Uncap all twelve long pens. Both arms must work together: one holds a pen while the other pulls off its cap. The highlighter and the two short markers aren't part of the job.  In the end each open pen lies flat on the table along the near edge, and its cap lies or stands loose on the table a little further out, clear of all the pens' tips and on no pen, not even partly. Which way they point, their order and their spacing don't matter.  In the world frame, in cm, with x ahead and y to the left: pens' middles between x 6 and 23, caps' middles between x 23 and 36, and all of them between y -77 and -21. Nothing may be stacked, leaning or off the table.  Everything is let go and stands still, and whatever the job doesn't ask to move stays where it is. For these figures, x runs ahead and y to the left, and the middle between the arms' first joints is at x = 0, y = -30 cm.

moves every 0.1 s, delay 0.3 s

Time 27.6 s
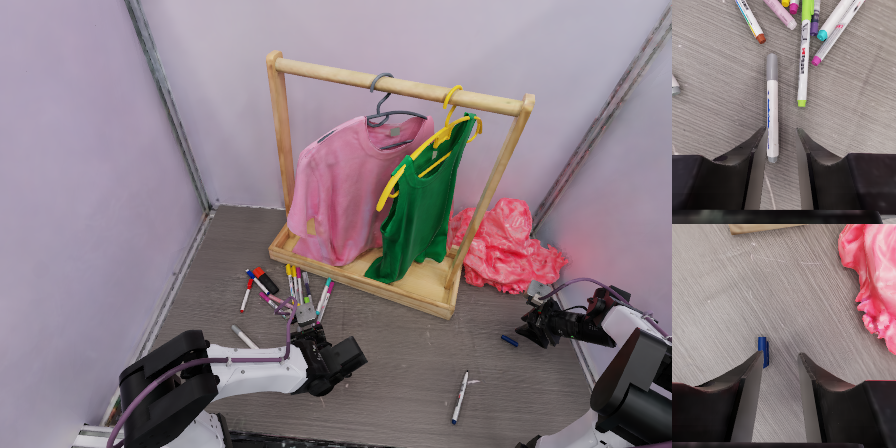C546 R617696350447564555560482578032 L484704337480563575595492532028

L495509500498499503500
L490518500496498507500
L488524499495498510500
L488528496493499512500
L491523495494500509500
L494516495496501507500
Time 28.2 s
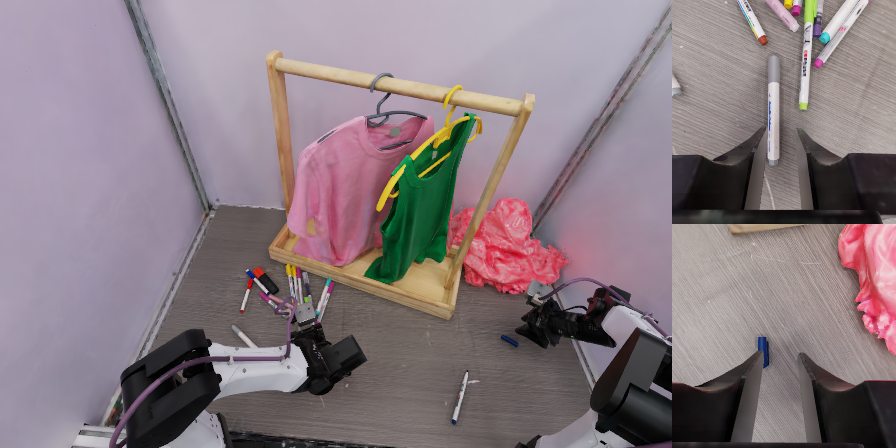C546 R617696350447564555560482578032 L483705338478563574594494533028

L497509496497501504500
L498507497498501503500
L498506497498501503500
L498506497498501503500
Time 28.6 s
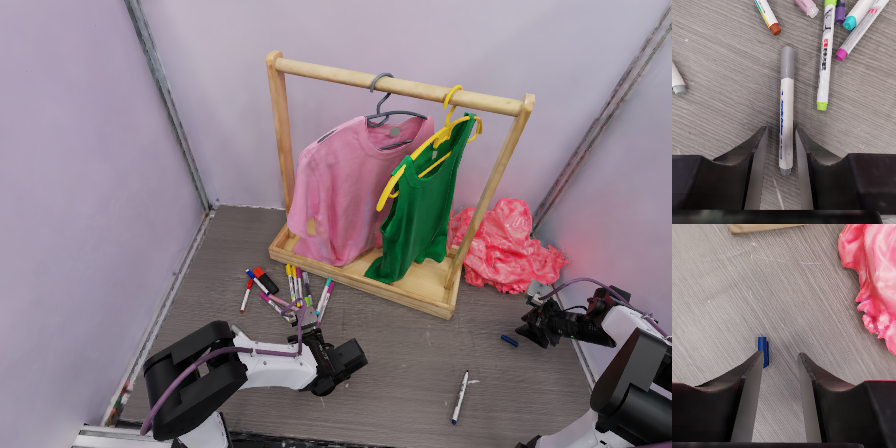C546 R617696350447564555560482578032 L481711337472564571594503534028

L498506497498501503472
L498506497498501503472
L498506497498501503483
L498505497498501502488
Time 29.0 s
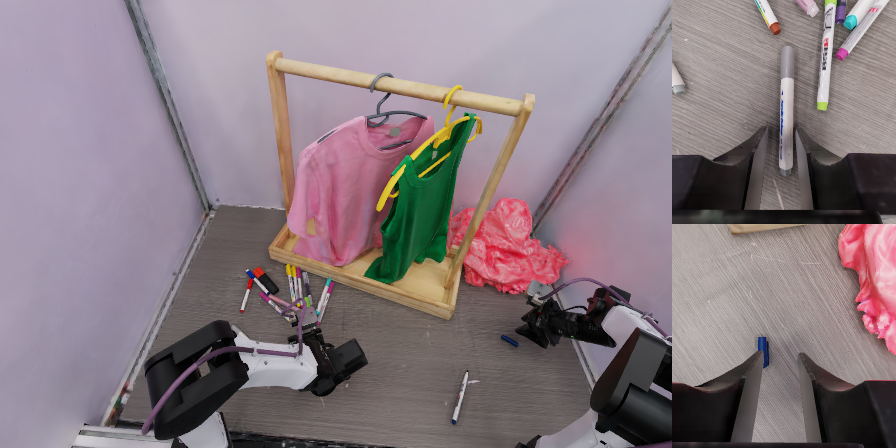C546 R617696350447564555560482578032 L481711337472564571594503534022

L498505496497501502488
L498505496497501501488
L504492498500501496490
L509479501503501490490
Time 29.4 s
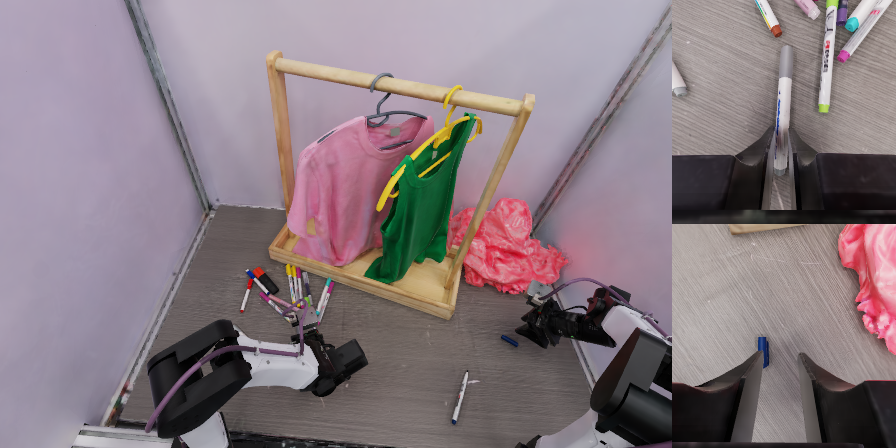C546 R617696350447564555560482578032 L481711338471563572594504534012

L512465503506501484490
L515451506509500479490
L513456506509500482490
L515467502504507492490
L517478497499514502490
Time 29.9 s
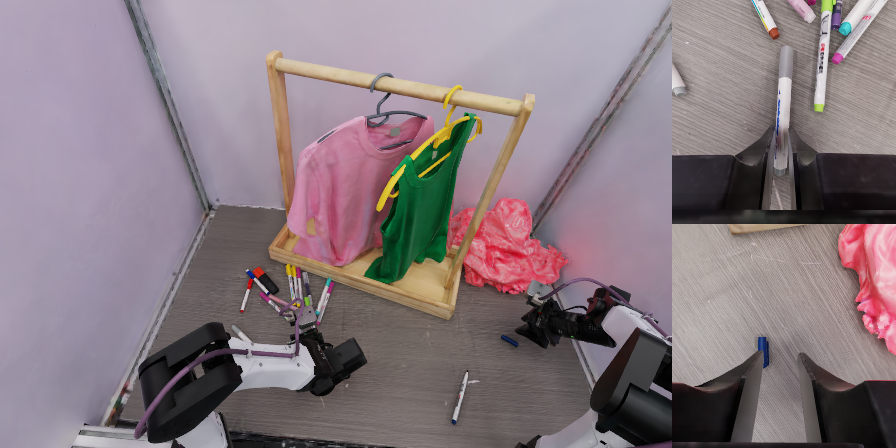C546 R617696350447564555560482578032 L482708338475563573594497534012

L523482494497520508490
L530480493498524508490
R485499503500494500500 L535478495499525507490
R470498506499488501500 L535480496500525507490
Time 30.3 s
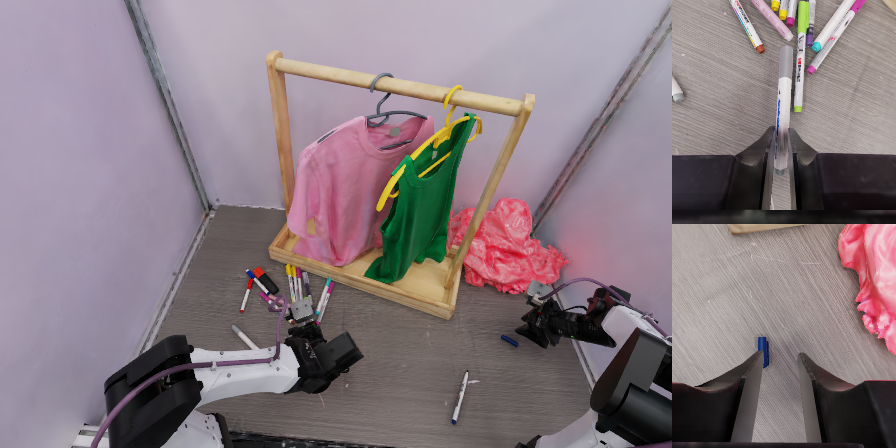C546 R617696350447564555560482578032 L484701338483562576595491529012

R469497506499488501500 L531481499501520504490
R461498504497485502500 L532482499501519503490
R459500501496485502500 L533482498502518502490
R460501499496485502500 L533482498502517501490
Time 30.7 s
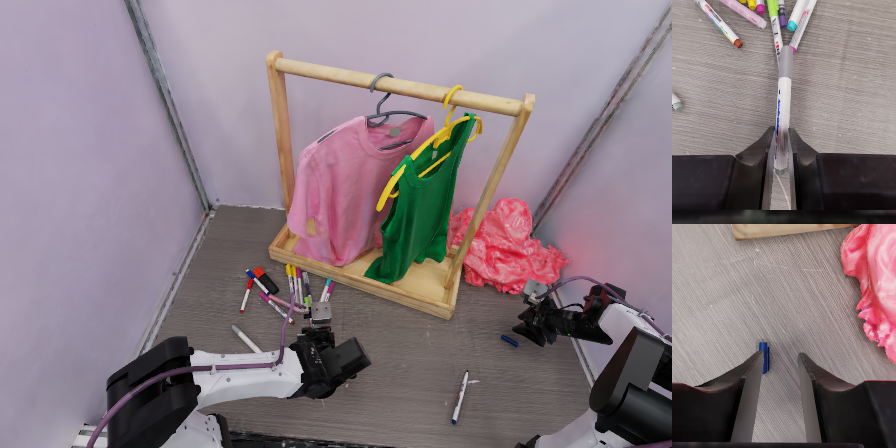C546 R614696351444564553556482581032 L489699335492564577600504508012

R455501498496483502500 L535482497503518501490
R455501495496482502500 L535482497503519501490
R459501495496483502500 L534482498503518500490
R456501492496482502500 L536482497503518500490
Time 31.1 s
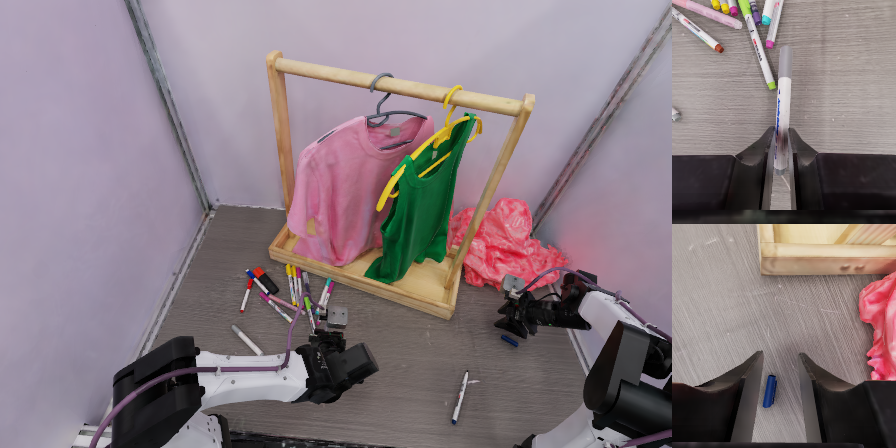C546 R602695354436564543543484589032 L493699333498565576599513492012

R455501490496482501500 L537481497504519500490
R458501489496484501500 L536481496504518500490
R457500487496483501500 L536481495504519500490
R457501485495483501500 L537481495505519500490
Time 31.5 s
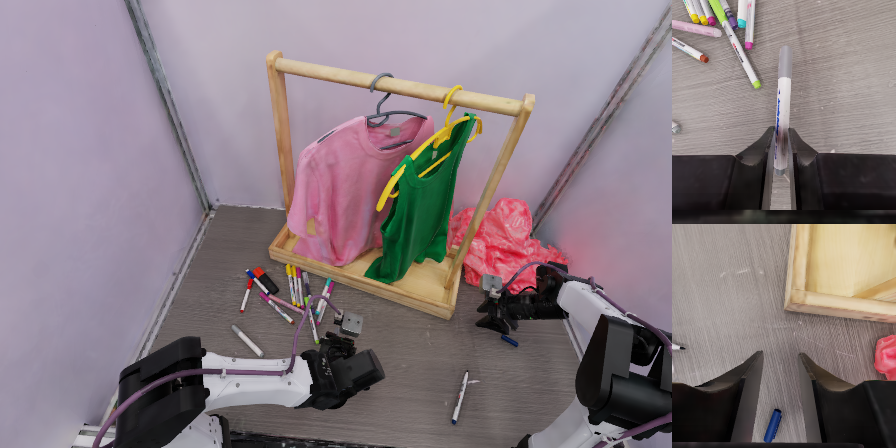C546 R590695354429564529527487595032 L498700331505565576595521476012

R462501485495484501500 L536481495505517499490
R460502482495483500500 L537481494505518499490
R460502479495482500500 L538481493505519499490
R463501479495483500500 L537480494505518498490
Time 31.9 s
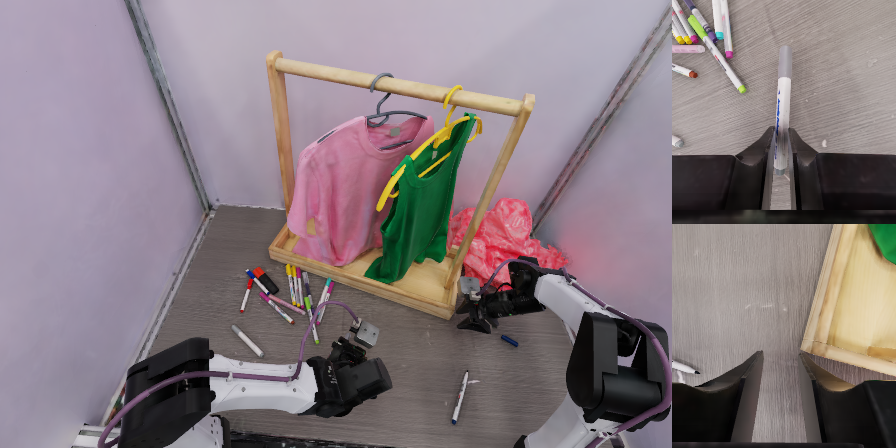C546 R576695352425564515510489599032 L502700328512564576587530461012

R462501476495482500500 L538480493506518498490
R463502474495482499500 L538480491506519498490
R467502475495484499500 L536481492506518497490
R467502472495483498500 L537481491506518497490
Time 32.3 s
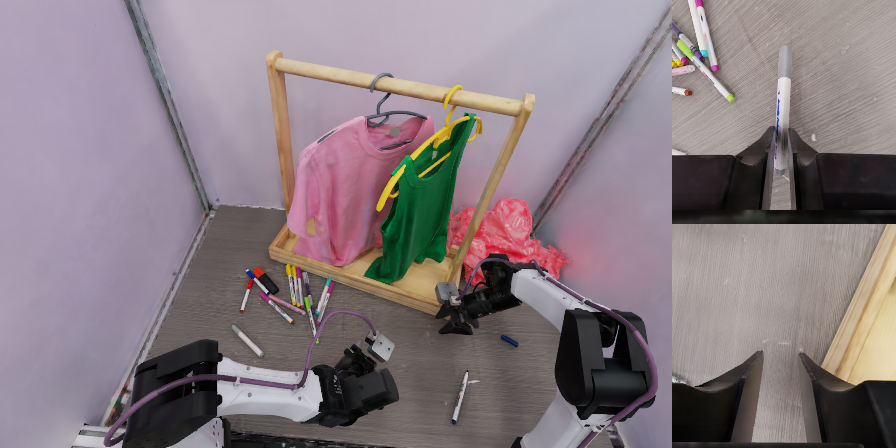C546 R564696348423564500493492599032 L507700325519564575577537449012

R470502472495484498500 L535482491506518497490
R472501473495484498500 L533484490506517497490
R482502478496488498500 L528484492504513496490
R487502480496490498500 L525485493504511495490
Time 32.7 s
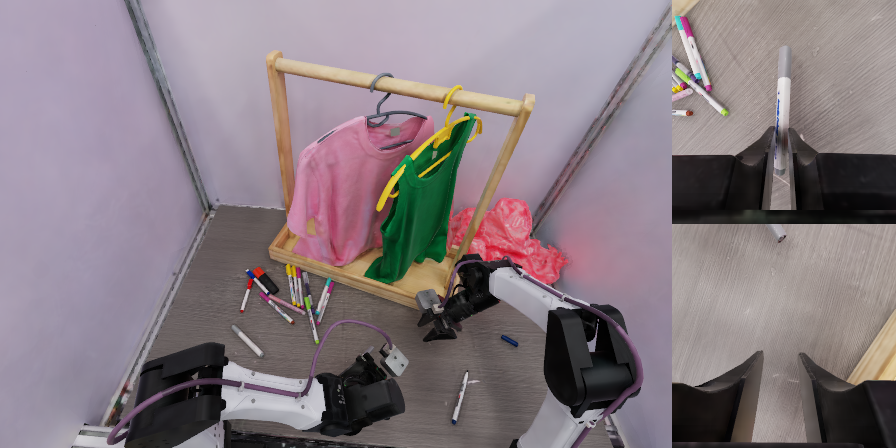C546 R552696343425564485476495597032 L512700323527562574566544439012

R491502481496492497500 L522486494503510495490
R490502481497491497500 L522487493503510495490
R490502482497491497500 L520488493503509495490
R493502484497493497500 L518489494503508495490
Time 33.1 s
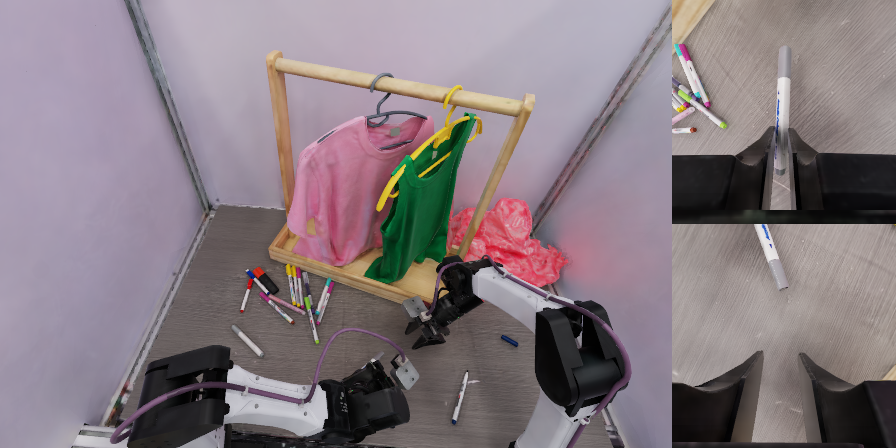C546 R545696338427564475465497594032 L516699320534560572557548433012

R496502486497494497500 L516490494502507495490
R497502486497494497500 L515491495502507495490
R496502486497494497500 L515491494502506495490
R496502486498494497500 L515491494502506495490
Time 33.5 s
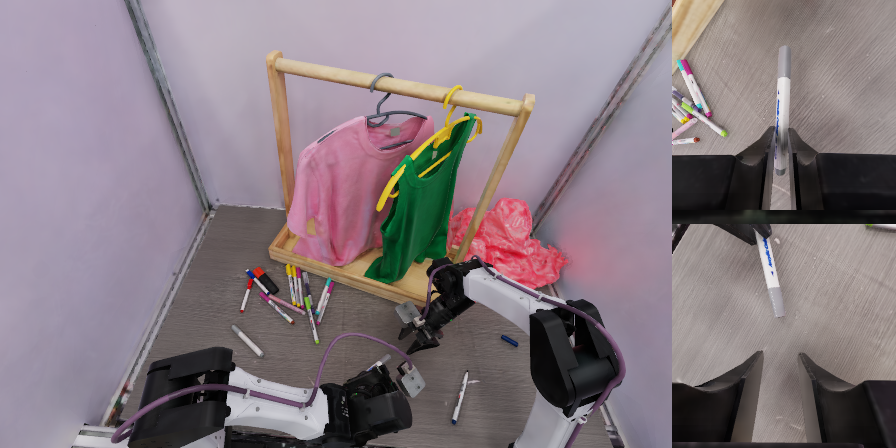C546 R541696335429563469459498591032 L519698319538559571551551431012

R498502488498495497500 L514490494501505495490
R501502490498496497500 L513490496501504495490
R503502492498497497500 L512490497500503494490
R504502493498498497500 L512490497500503494490
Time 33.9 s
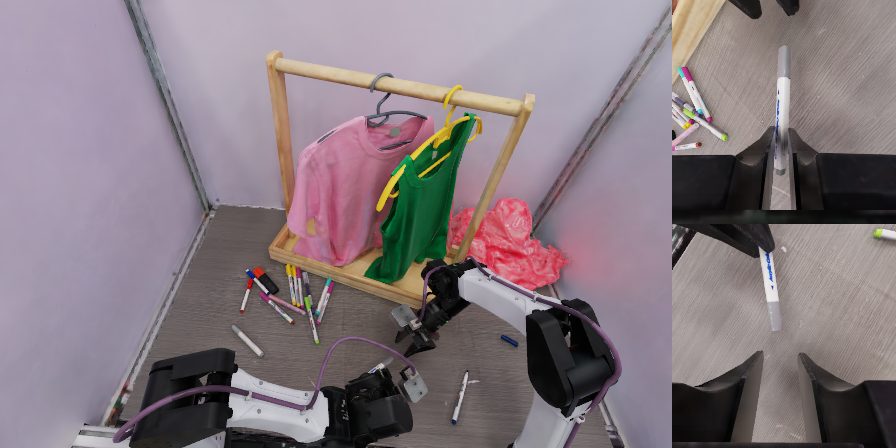C546 R539696333430563466455499589032 L520699318540558571548553430012

R504502493498498497500 L512489497500503493490
R504502493498498497500 L511490498500502494490
R503502493499498497500 L508491498500502495490
R503502495499498498500 L505492499500501496490
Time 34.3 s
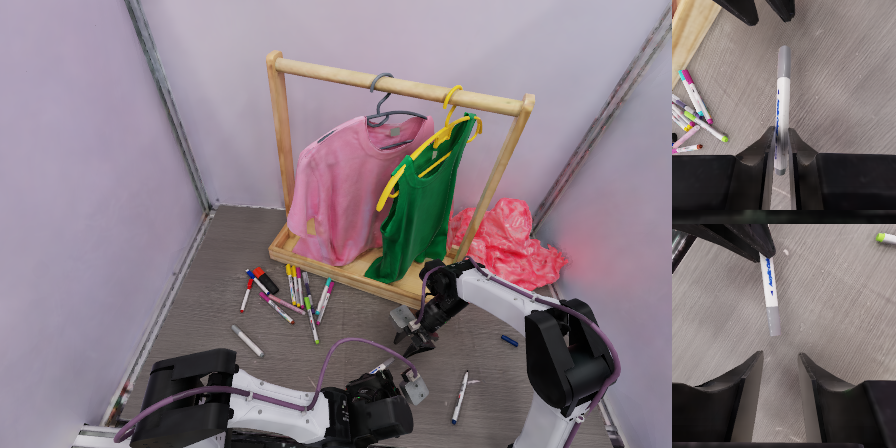C546 R538696332431563465454499589032 L521699318541558570547553429012

R502502497 L503493500500500497490
R502502499 L501494500
L500496500
L500498500
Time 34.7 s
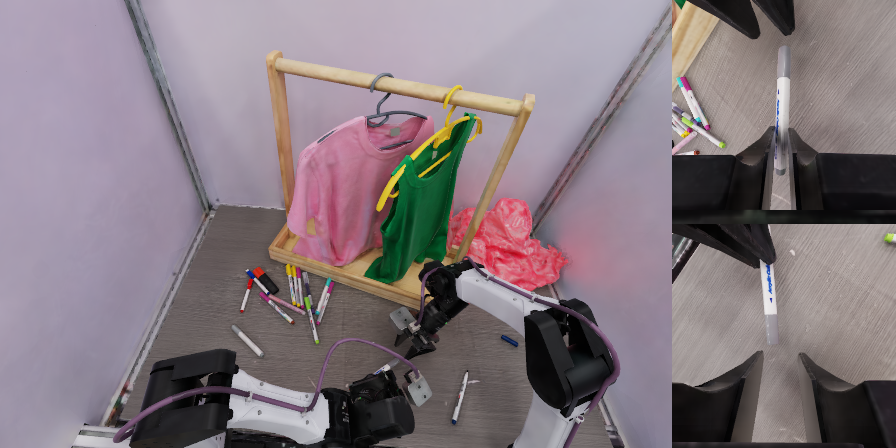C546 R539696331432564463453501588032 L523697317544557570547552428012

hold
hold
hold
R494502496499498500500
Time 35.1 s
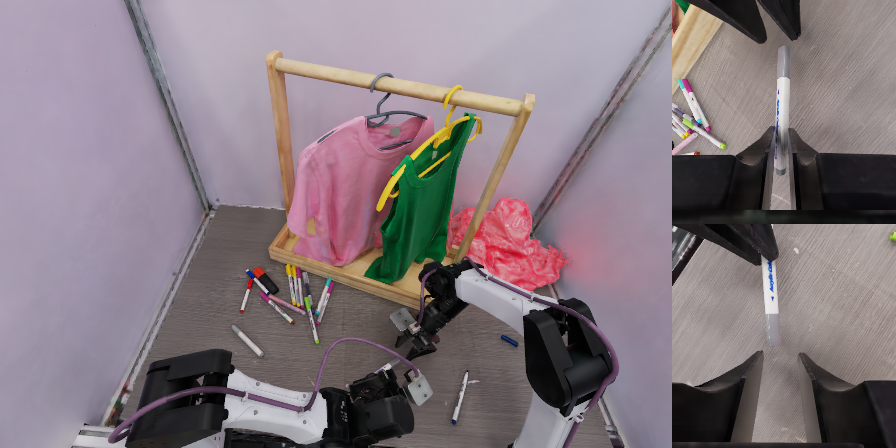C546 R539696330433564463452501588032 L523696317545556570548551428012

R488505490498495499500
R483505486499493499500
R481503484499492499500
R486500488500494500500
R491500492500496500500
R495500497500498500468
R497500499500499500468
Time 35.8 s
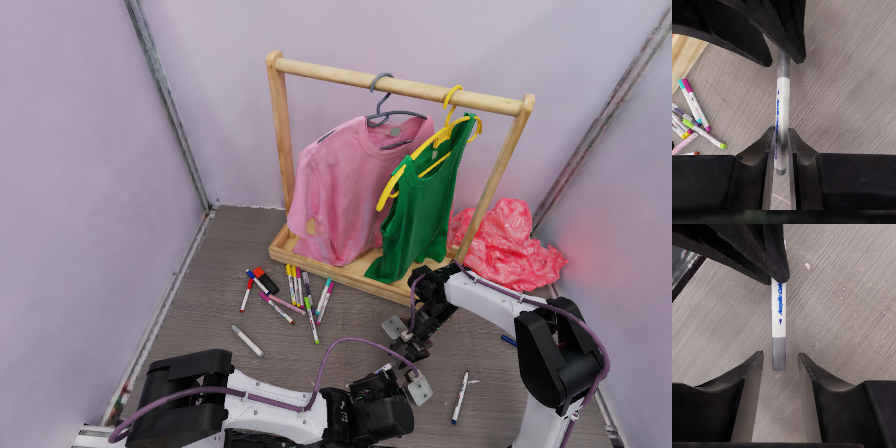C546 R535698326437564456445503584032 L523696317545556570548551428012

R498500500500500500479
R499499500500500500489
R499499500500500500489
R499499500500500500489
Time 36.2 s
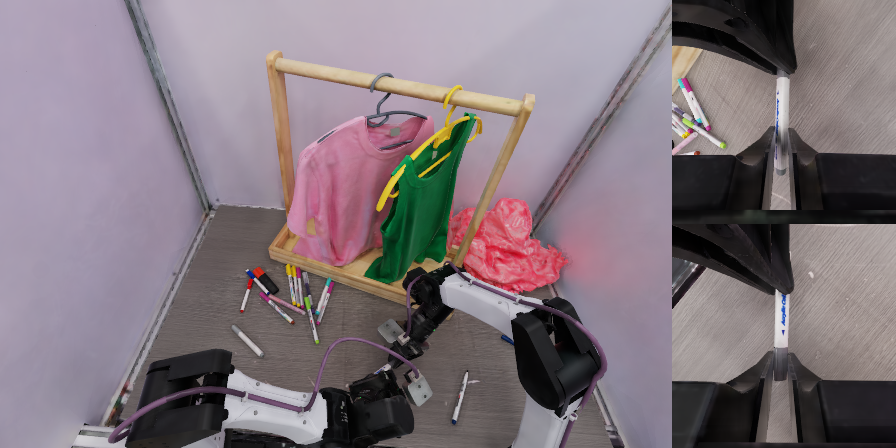C546 R533698325438564455443503582012 L523696317545556569547551428012

R504502504502500498490 L496502500500500502490
R510504508503501496490 L491506499500500504490
R517507512505501493490 L485510497500500506490
R523509517507501491490 L479514496500500509490
R529509520508501488490 L473515495499500512490
R534509525510501486490 L466516494499500515490
R537506527507501491490 L467512492500500511490
R532501521500500499490 L474505491500500504490
